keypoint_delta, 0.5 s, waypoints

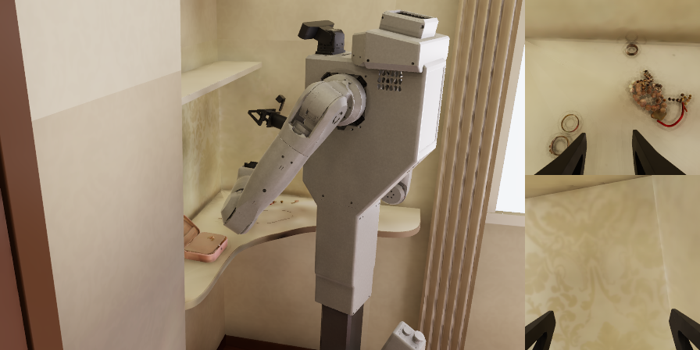R -31 471 2051, -88 -26 39, 34 20 92, 90. L -42 817 2032, 4 66 75, 99 9 -12, 35. Camera 891, 0 34 94, 100 0 0

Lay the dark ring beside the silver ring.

R500500500501501504498499496 L527511629533498487529495509
